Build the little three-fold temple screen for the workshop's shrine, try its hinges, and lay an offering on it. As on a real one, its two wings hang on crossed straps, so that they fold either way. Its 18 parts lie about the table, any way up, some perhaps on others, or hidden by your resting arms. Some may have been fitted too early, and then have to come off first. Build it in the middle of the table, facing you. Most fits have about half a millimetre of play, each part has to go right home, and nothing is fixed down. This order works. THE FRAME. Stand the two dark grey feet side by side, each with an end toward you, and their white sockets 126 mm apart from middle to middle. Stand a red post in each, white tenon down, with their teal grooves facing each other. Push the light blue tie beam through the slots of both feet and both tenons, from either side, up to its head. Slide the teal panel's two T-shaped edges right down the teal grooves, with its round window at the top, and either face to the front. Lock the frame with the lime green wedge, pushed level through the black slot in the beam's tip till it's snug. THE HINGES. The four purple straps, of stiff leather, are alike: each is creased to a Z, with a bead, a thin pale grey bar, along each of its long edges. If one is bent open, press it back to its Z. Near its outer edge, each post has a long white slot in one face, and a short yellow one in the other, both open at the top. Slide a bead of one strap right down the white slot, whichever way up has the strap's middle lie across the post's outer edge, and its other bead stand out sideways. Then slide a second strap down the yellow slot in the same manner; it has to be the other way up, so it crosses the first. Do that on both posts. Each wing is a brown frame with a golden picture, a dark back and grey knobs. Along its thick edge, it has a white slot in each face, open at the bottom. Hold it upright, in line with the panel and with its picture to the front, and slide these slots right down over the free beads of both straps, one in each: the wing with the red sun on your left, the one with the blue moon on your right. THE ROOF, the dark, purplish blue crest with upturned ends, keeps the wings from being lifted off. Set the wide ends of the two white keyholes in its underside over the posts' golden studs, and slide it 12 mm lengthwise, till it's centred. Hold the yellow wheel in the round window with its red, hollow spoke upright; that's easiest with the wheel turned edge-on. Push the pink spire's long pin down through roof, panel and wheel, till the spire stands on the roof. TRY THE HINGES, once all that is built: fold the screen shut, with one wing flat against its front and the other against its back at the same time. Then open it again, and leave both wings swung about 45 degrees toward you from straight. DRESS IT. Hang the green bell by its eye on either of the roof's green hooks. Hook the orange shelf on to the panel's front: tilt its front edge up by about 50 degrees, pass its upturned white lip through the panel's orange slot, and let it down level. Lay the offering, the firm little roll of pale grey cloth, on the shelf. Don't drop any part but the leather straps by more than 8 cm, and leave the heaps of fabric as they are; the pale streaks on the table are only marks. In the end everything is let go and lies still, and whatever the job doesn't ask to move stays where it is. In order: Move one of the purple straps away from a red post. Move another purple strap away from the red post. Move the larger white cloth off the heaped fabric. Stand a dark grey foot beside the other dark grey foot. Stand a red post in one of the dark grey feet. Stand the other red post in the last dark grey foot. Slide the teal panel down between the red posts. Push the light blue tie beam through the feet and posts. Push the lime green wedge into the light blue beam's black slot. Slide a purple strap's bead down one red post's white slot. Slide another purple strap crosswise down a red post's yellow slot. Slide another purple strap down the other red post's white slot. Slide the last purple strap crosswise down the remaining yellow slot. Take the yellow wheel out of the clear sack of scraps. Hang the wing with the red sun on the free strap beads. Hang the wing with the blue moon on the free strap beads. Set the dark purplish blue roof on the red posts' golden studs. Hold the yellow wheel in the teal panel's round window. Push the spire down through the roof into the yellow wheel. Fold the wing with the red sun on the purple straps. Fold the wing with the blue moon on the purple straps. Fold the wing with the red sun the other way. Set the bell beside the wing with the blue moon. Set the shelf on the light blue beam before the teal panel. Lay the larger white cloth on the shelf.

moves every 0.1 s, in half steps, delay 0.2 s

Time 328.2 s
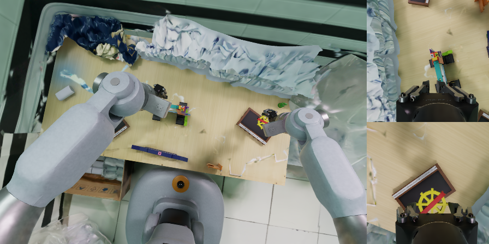C586 R590716265506600507469495595069e591598183 L482674283521597512458520412017e415573204

R192616429484392498490e411544596
R299576438488432502490e444532559
R303568411488434508490e442536552
R294566397493422508490e433542553
R301556384487434512490e437540548
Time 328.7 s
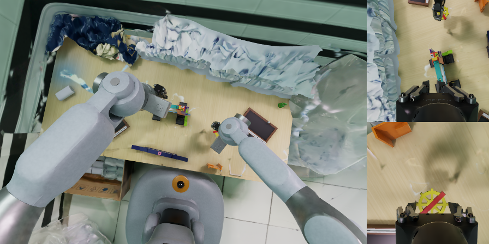C586 R538735255506600503415504553069e578604197 L482674283521597512458520412017e415573204

R419522443493474506490e475520518
R484504491
hold
hold
hold
